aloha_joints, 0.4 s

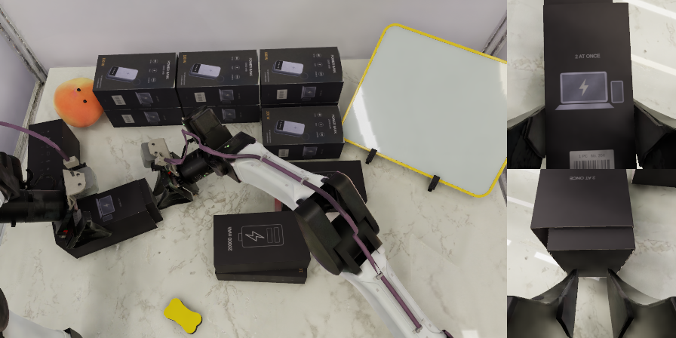R joints 43 151 124 -21 -60 -42, 337 209 51, -37 87 -34, 92 38 -2, 29. L joints 25 96 59 -58 52 94, 286 312 81, 28 -74 -61, -93 -38 4, 75. Camera -14 -11 850, 46 2 -89, 1 -100 -2
[0.432, 1.669, 1.029, -1.016, 0.900, 1.645, 0.87, 0.754, 2.637, 2.171, -0.361, -1.054, -0.728, 0.33]

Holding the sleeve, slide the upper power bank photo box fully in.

[0.433, 1.672, 1.032, -1.004, 0.926, 1.650, 0.85, 0.766, 2.648, 2.178, -0.341, -1.052, -0.716, 0.33]
